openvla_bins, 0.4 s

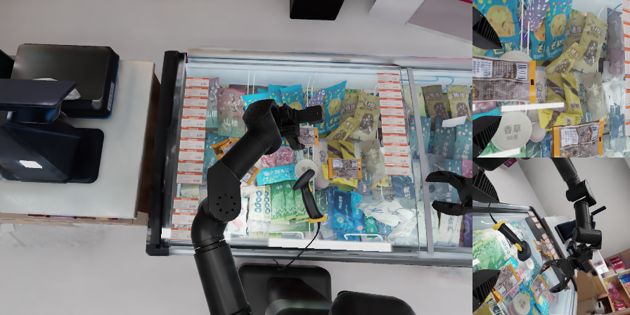R 552 96 889, -97 -7 21, 20 -73 65, 86. L 236 -82 1101, 52 19 83, -1 98 -22, 86. Camera 1078, 0 -24 -97

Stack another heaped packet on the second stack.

128 128 128 128 128 128 232 63 149 91 132 119 78 233
